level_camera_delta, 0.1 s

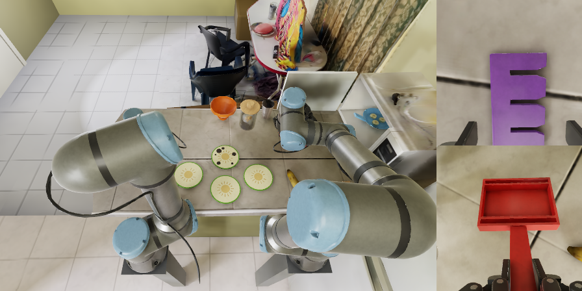R 294 827 625, 17 96 22, 50 10 -86, 25. L -303 964 579, 0 100 0, 99 0 17, 87. Camera 997, 1 82 57, 100 -1 0

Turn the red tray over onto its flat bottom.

R525524520502504490475 L500500500500500500501
